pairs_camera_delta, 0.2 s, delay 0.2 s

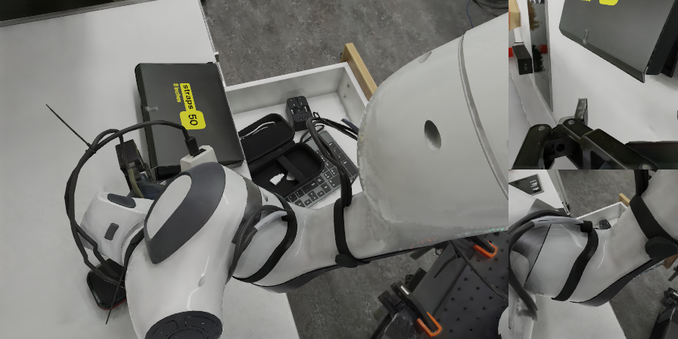R -184 2 627, -36 -43 83, 23 82 52, 81. Camera 632, 0 -49 -87

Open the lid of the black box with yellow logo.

position x=-14 y=-41 z=+38 rotation rx=-0.2 ry=-0.2 rz=-0.4 grip=+1
